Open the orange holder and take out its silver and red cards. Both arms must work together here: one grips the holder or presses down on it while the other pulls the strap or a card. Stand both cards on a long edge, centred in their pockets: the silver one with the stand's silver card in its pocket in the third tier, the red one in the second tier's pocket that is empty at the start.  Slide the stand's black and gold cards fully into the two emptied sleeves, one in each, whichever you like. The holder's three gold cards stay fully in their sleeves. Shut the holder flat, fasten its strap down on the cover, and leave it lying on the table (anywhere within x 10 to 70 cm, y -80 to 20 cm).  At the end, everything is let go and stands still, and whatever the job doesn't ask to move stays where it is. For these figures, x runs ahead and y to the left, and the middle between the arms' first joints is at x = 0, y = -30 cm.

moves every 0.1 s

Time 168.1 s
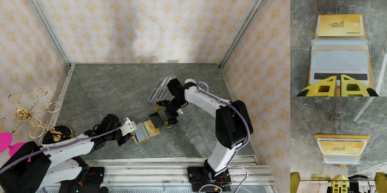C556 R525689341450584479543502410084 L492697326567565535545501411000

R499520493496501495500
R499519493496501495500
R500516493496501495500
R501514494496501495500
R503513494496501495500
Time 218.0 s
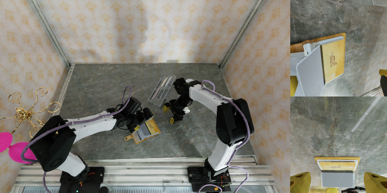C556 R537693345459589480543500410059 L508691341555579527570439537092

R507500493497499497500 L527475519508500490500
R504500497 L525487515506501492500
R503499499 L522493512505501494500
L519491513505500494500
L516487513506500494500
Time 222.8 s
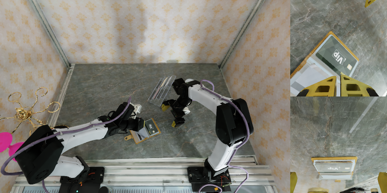C556 R535692343461590479544498410092 L503690336561572534579452461000

R469510487 L483508485517521509500
R470512487 L484508485517522509500
R472514488499501497500 L485509485517522509500
R473516487498501497500 L486511485517522509500
R474518487498501496500 L488511485516522508500
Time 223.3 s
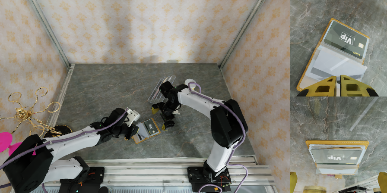C556 R522694339461590479547500411092 L496693330560572535571474434000

R484516492499502496500 L493508489511517505500
R487514494499502496500 L496507491510515504500
R489512495500502496500 L498506492509514503500
R488513494500501496500 L498508491508513503500
R488512495500500497500 L499507492507512502500
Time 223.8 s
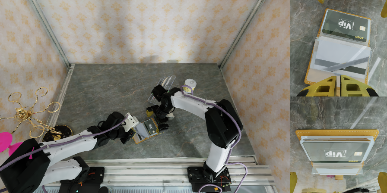C556 R515696336462590479546499411092 L493696327559572535561488422000

R493510498 L501504494504509500500
R498508500 L502504495504508500500
R500506501 L503505496505508500500
R500506501 L502508495505509500500
R500506501 L502509494505510501500
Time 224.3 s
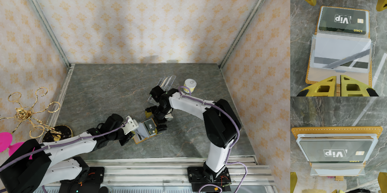C556 R514697335463590479545498411092 L492698326560572536553498416000

R500506501 L503509495505510501500
R500505500 L503507496503508501500
R500503500 L503506496501506500500
L503507495498504500500
L503507495497503499500
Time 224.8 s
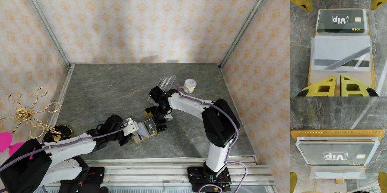C556 R514698335464591479546498411092 L492698326561570537548504412000

L502508494496502499500
L502508494496502499500
L502506494496502499500
L502502497
L502500499
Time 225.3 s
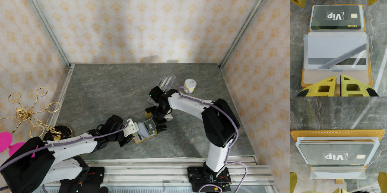C556 R514698335464591479546498411092 L493700325562571534546502411000

hold
hold
hold
hold
R497501498 L500503501
R495502497500501499500 L500507502
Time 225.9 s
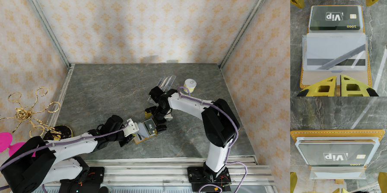C556 R513698335464591479546498411092 L493700325563571533546501411000

R492503496 L500510502
R491504496501502498500 L500511502
R491504496501503498500 L500509502
R492503497501503498500 L501507502
R495502499 L501504501
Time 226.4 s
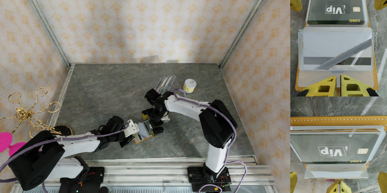C556 R510699333466592480545497411092 L493704325562571533546500411000

R496503499 L500505500
R495503499 L499507499
R495503498501502499500 L499508499
R496502499 L498511498
L496514497
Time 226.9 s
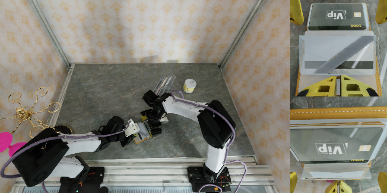C556 R508700332466592481544497410092 L495704327565568535546502411000

L494514495498499503500
L493514494497499504500
L491514493496499505500
L491514493496499506500
L491514493496499506500
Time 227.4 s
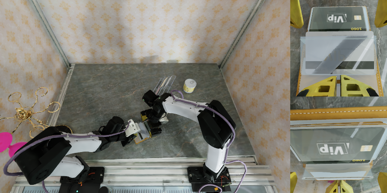C556 R508700332466592482543498410092 L495704327566566535546502411000

L491514493496499506500
L491514493496499506500
L491514493496499506500
L491514493496499505500
L492513494496499505500
L492513494496499505500
L492513493496499505500
L492512494496499505500
L491513494496499505500
L491512494496499505500
R500501498 L492512494497499505500
R498501498 L492512493496499505500
R497501497 L492512494496499505500
R495501497 L492512494496499505500
R496501497 L492512494496499505500
R497501498 L492512494496499505500
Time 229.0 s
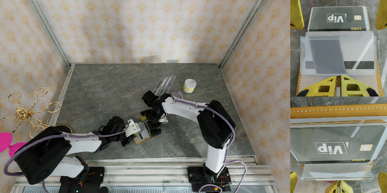C556 R507701332467593482543498410092 L495704327566566535546502411000

R498501498 L492512494496499505500
R498501498 L492512494496499505500
R497501498 L492512494496499505500
R497501498 L492512494496499505500
R498501498 L492512494496499505500
R498501499 L492512494496499505500
R498501499 L492512494496499505500
R498501499 L492512494496499505500
R498501499 L492512494496499505500
R498501499 L492512494496499505500
R499501499 L492512494496499505500
R499501498 L492512494496499505500
R499501498 L492512494496499505500
R499501498 L492512494496499505500
L492512494496499505500
R500500498 L492512494496499505500
R500500499 L492512494496499505500
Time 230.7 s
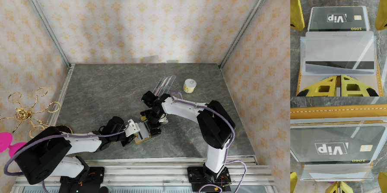C556 R507701332467593482542498409092 L495704327566566535546502411000

R500500499499499500486 L492512494496499505500
R500500499499499501486 L492512494496499505500
R499499500500499501492 L492512494496499505500
R499499500500499501494 L491512494496499505500
R499499500500499501494 L492512494496499505500
R499499500500499501494 L492512494496499505500
R499499500500499501504 L492512494496499505500
L492512494496499505500
L492512494496499505500
L492512494497499505500
L492512494496499505500
L491512494496499505500
L492512494496499505500
L492512494496499505500
R501498501 L492512494496499505500
R504497503 L492512494496499505500
R506496504 L492512494496499505500
R508495506 L492512494496499505500
R515491510 L492512494496499505500
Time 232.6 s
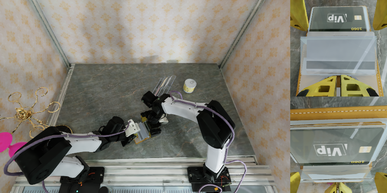C556 R508701332468593482543497410084 L495704327566566535546502411000

R520488511 L492512494496499505500
R525486513 L492512494496499505500
R522487511 L492512494497499505500
R522485509 L492512494496499505500
R522484509 L492512494496499505500
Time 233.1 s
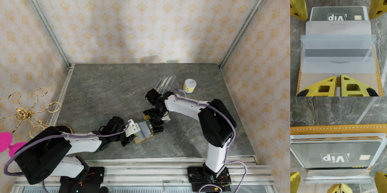C556 R511701334466592480543497410084 L495704327566566535546502411000

R522483508 L492512494496499505500
R523482508 L492512494496499505500
R522481508 L492512494496499505500
R521480508 L492512494496499505500
R521479508 L492512494496499505500
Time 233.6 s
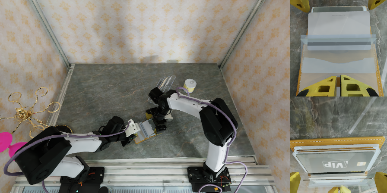C556 R515701336467592479543495410084 L495704327566566535546502411000

R518479507 L492512494496499505500
R515479506503500500500 L492512494496499505500
R513479506503500500500 L492512494496499505500
R512479506504500500500 L492512494496499505500
R512479506504500500500 L492512494496499505500
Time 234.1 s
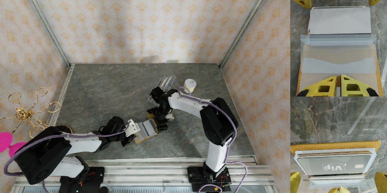C556 R516701336467592478543494410084 L495704327566566535546502411000

R511479506504500500500 L492512494496499505500
R509481505503500500500 L492512494496499505500
R505487504 L492512494496499505500
R502493503 L492512494496499505500
R501498502 L492512494496499505500
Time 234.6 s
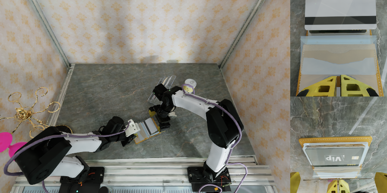C556 R519695337467592480544496410084 L495704327566566535546502411000

L492512494496499505500
L492512494496499505500
R499500502 L492512494496499505500
L492512494496499505500
L492512494496499505500
L492512494496499505500
L492512494496499505500
L492512494496499505500
R499490502 L492512494496499505500
R500479502 L492512494496499505500
R501471503 L492512494496499505500
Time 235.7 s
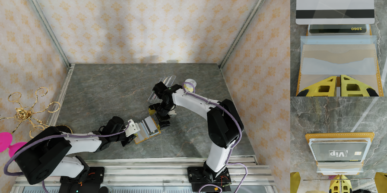C556 R518692339466592482544498410084 L495704327566566535546502411000

R505468501 L492512494496499505500
R507470504502494502500 L492512494496499505500
R508473506506487505500 L492512494496499505500
R508474510509482507500 L492512494496499505500
R507474513511479509500 L492512494496499505500
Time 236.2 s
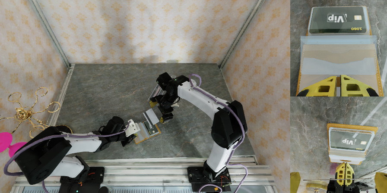C556 R520680345463592487551509415084 L495704327566566535546502411000

R504474516512477511500 L492512494496499505500
R503475517513476512500 L492512494496499505500
R501476518513476512500 L492512494496499505500
R500479519513475511500 L492512494496499505500
R500482520514475511500 L492512494496499505500
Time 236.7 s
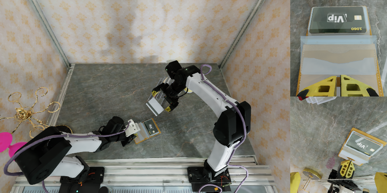C556 R524668356454589497568532434084 L495704327566566535546502411000

R500488522513475510500 L492512494496499505500
R500496523513476509500 L492512494496499505500
R499498525513476509500 L492512494496499505500
R498498525514476508500 L492512494496499505500
R497496527516476509500 L492512494496499505500
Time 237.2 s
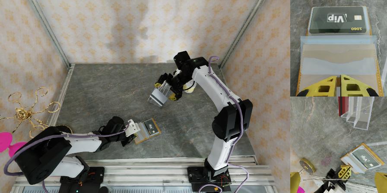C556 R528662367447585504578550461084 L495704327566566535546502411000

R497497527517476508500 L492512494496499505500
R498499526517477508500 L492512494496499505500
R498500527517477507500 L492512494496499505500
R498500527518477507500 L492512494496499505500
R498501528519477507500 L491512494496499505500
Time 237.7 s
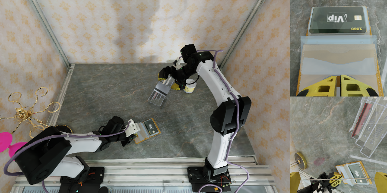C556 R531658378442581510581559493084 L495704327566566535546502411000

R498502527519478507500 L492512494496499505500
R497502527520478506500 L492512494496499505500
R497502528521478506500 L492512494496499505500
R496502529523479506500 L492512494496499505500
R497503530524479506500 L492512494496499505500
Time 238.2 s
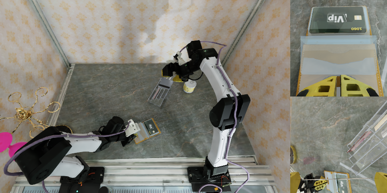C556 R535656387437576516577558525084 L495704327566566535546502411000

R497504531525480505500 L492512494496499505500
R497504533526480505500 L492512494496499505500
R497504533527480504500 L492512494496499505500
R497504533527480504500 L492512494496499505500
R497506532528480503500 L492512494496499505500
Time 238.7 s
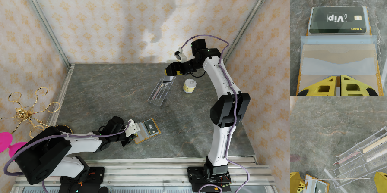C556 R539655396434571524570547554084 L495704327566566535546502411000

R496507531528480503500 L492512494496499505500
R496509530528481502500 L492512494496499505500
R496513529528481502500 L492512494496499505500
R496518527526482501500 L492512494496499505500
R495523524523484501500 L492512494496499505500
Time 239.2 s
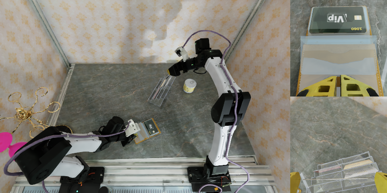C556 R541655404430564533559524577084 L495704327566566535546502411000

R494523521519486501500 L492512494496499505500
R493523517516488502500 L492512494496499505500
R492521515515489502500 L492512494496499505500
R492522514513490502500 L492512494496499505500
R493519513513490502500 L492512494496499505500
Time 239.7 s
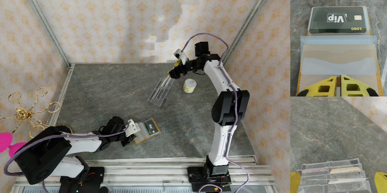C556 R541659408429561537552508585084 L495704327566566535546502411000

R493516513513490503500 L492512494496499505500
R493517510509492503500 L492512494496499505500
R492516508506493504500 L492512494496499505500
R491515506503494504500 L492512494496499505500
R491515505502495505500 L492512494496499505500
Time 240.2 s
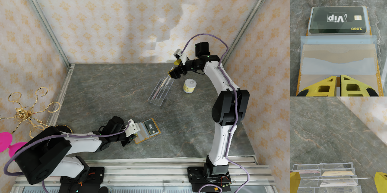C556 R542659410429558539548500588084 L495704327566566535546502411000

R492516504501495505500 L492512494496499505500
R492516504500495505500 L492512494496499505500
R493514503500496504500 L492512494496499505500
R495510502500497503500 L492512494496499505500
R497502501 L492512494496499505500
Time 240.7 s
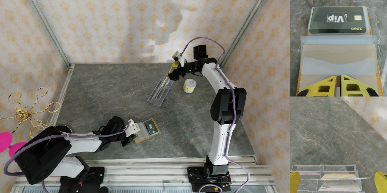C556 R540664411425556536545502589084 L495704327566566535546502411000

R499497501 L492512494496499505500
R500497501 L492512494496499505500
L492512494496499505500
L492512494496499505500
L492512494496499505500
R501508501501502501500 L491512494496499505500
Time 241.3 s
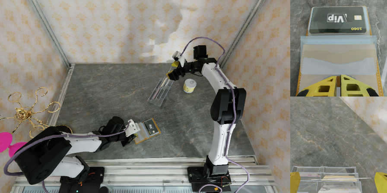C556 R539663411424554536544502590084 L495704327566566535546502411000

R502517501501503502500 L492512494496499505500
R503525500501503503500 L492512494496499505500
R503521501503504504500 L492512494496499505500
R502504503505503504500 L492512494496499505500
R499497504505503503500 L492512494496499505500
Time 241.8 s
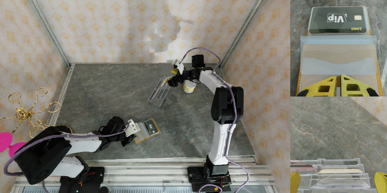C556 R540677411424554537546504589084 L495704327566566535546502411000

R497492505505502503500 L492512494496499505500
R496498503503502502500 L492512494496499505500
R496502500 L492512494496499505500
R496503500 L492512494496499505500
R495505499 L492512494496499505500
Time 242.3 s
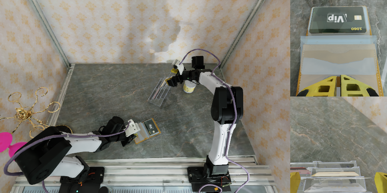C556 R540677412424551540547501589084 L495704327566566535546502411000

R495506499 L492512494496499505500
R495506499 L492512494496499505500
R496507500 L492512494496499505500
R495510500 L492512494496499505500
R496510500 L492512494496499505500
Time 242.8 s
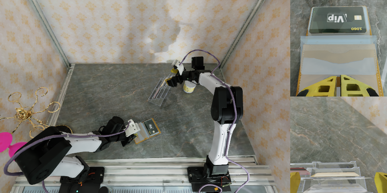C556 R540678413423550541547500588084 L495704327566566535546502411000

R497510499 L492512494496499505500
R497508498 L492512494496499505500
R497507498 L492512494496499505500
R497506498 L492512494496499505500
R497506498 L492512494497499505500
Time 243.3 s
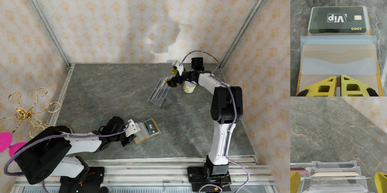C556 R540679413423550541547500588084 L495704327566566535546502411000

R497505498 L492512494496499505500
R498504499 L492512494496499505500
R498502500 L492512494496499505500
L492512494496499505500
L492512494496499505500
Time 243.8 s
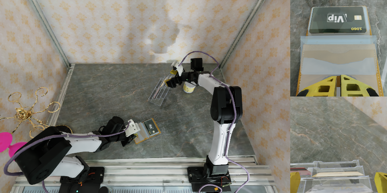C556 R539680412423550540548502588084 L495704327566566535546502411000

L492512494496499505500
L491512494496499505500
L492512494496499505500
L492512494496499505500
R502489498 L492512494496499505500
R504477497 L492512494496499505500
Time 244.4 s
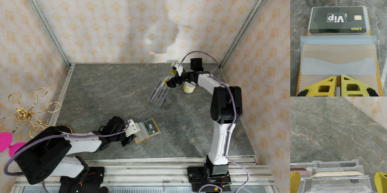C556 R539680412424551540548502588084 L495704327566566535546502411000

R505474499495499503500 L492512494496499505500
R506470502490499506500 L492512494496499505500
R506467505487499508500 L492512494496499505500
R506477501482499511500 L492512494496499505500
R503492488483499509500 L492512494496499505500
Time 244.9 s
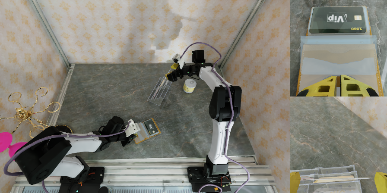C556 R540672416422551537548511587084 L495704327566566535546502411000

R499500477486499507500 L492512494496499505500
R496502477491498505500 L492512494496499505500
R496498481494498505500 L492512494496499505500
R498485489500498504500 L492512494496499505500
R498483493502498504500 L492512494496499505500
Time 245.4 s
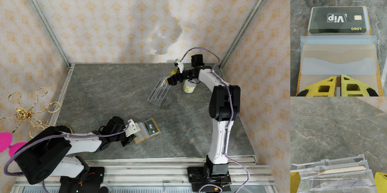C556 R540679412421553531549522585084 L495704327566566535546502411000

R498482493502498504500 L492512494496499505500
R498481492502498504500 L492512494496499505500
R495481494501499504500 L492512494496499505500
R491481495501499504500 L492512494496499505500
R488480496500499503500 L492512494496499505500
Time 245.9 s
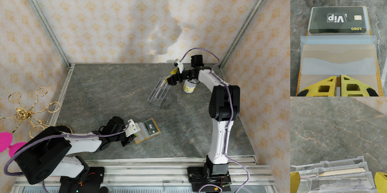C556 R539680412421552532549522585084 L495704327566566535546502411000

R487480497501498503500 L492512494496499505500
R490481498501498502500 L492512494496499505500
R491480500502499502500 L492512494496499505500
R491480503502499502500 L492512494496499505500
R492480503502499502500 L492512494496499505500
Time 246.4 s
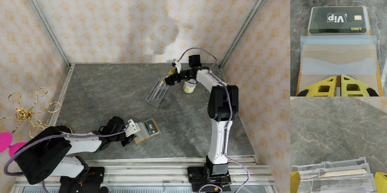C556 R536679412420552531548523585084 L495704327566566535546502411000

R491480505503499502500 L492512494497499505500
R491484505 L491512494496499505500
R493486505 L491512494496499505500
R494487504 L492512494496499505500
R497488504 L492512494496499505500
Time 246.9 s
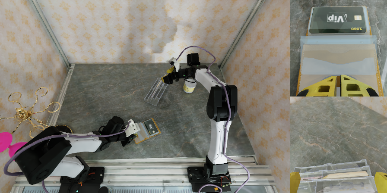C556 R533677412420551531547523585084 L495704327566566535546502411000

R499489504 L492512494496499505500
R499489504 L492512494496499505500
R499489504 L492512494496499505500
R499491503 L492512494496499505500
R499495501 L492512494496499505500
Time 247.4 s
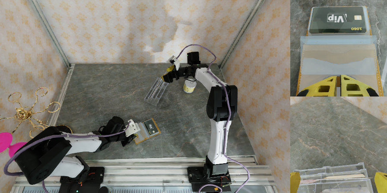C556 R533674414420550532547521586084 L495704327566566535546502411000

L492512494496499505500
R500501498 L492512494496499505500
R499501498 L492512494496499505500
R499501498 L492512494496499505500
R500501498 L492512494496499505500
R500501498 L492512494496499505500
R499501498 L492512494496499505500
L492512494496499505500
R498500499 L492512494496499505500
R496500500 L492512494496499505500
R495500501 L492512494496499505500
R494499502 L492512494496499505500
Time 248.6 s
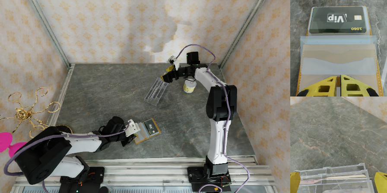C556 R532675413419550531547522586084 L495704327566566535546502411000

R494498503 L492512494496499505500
R494497503 L492512494496499505500
R496497502 L492512494496499505500
R498498502 L492512494496499505500
R500498502 L492512494496499505500
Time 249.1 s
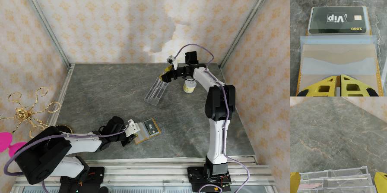C556 R530675414419550531546523586084 L495704327566566535546502411000

R500498502 L492512494496499505500
R500498502 L492512494496499505500
R500498502 L492512494497499505500
R500498502 L492512494496499505500
R501498502 L491512494496499505500
L492512494496499505500
L492512494496499505500
L492512494496499505500
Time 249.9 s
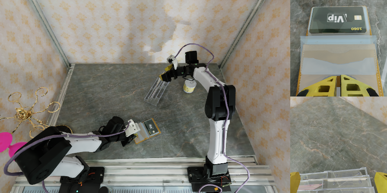C556 R530674414419549531546522586084 L495704327566566535546502411000

L492512494496499505500
R499501502 L492512494496499505500
R497502503 L492512494496499505500
R495501504 L492512494496499505500
R494502504 L492512494496499505500
R494501504 L492512494496499505500
R495501504 L492512494496499505500
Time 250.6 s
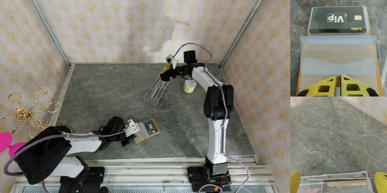C556 R528674415418549531546522586084 L495704327566566535546502411000

R498501503 L492512494496499505500
R499502503 L492512494496499505500
R501502502 L492512494496499505500
R501502502 L492512494496499505500
R501501502 L492512494496499505500
R501501502 L492512494496499505500
